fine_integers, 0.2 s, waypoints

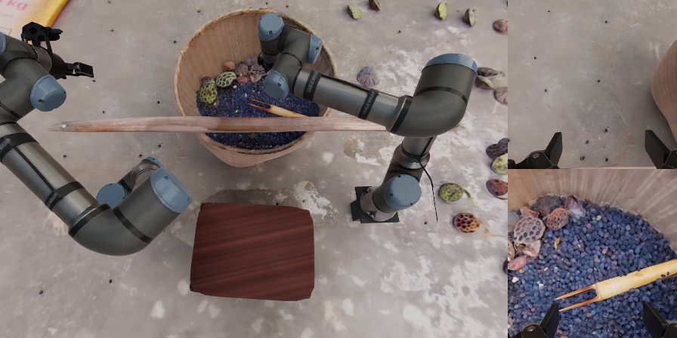R 479 -90 455, 20 -14 -97, -64 -77 -2, 88. L 374 579 619, 47 0 -88, 1 -100 1, 88. Camera -227 19 1324, 34 -1 -94, -3 -100 0
47923,-9006,45538,28684,-10412,3670,8760,37374,57914,61949,30404,168,7623,8760

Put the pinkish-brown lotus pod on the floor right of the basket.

48472,2224,41427,27692,-12698,2568,8760,37374,57915,61950,30404,168,7623,8760
